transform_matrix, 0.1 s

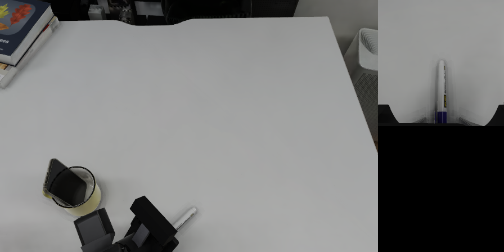R 299 43 18, 51 -55 -67, -72 -69 1, 50. Camera 147 -19 771, 52 -1 -86, 0 -100 1
matrix: 0.468 -0.723 0.509 0.299 -0.474 -0.691 -0.546 0.043 0.746 0.015 -0.666 0.018; gripper: 0.050

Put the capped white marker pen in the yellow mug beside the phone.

matrix: 0.482 -0.717 0.503 0.298 -0.479 -0.696 -0.535 0.045 0.734 0.017 -0.679 0.015
